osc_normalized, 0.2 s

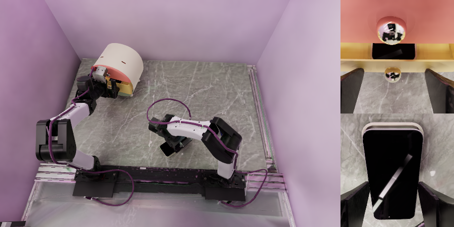R 170 -65 34, 24 -30 -92, -77 -64 1, 72. L 429 288 142, 88 -25 -40, -26 -96 2, 89. Camera -162 -49 974, 47 1 -88, 4 -100 1

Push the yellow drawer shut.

[0.000, 0.000, 0.000, 0.000, 0.000, 0.000, -0.28, 0.048, -0.013, -0.004, -0.004, 0.000, 0.003, -1.00]
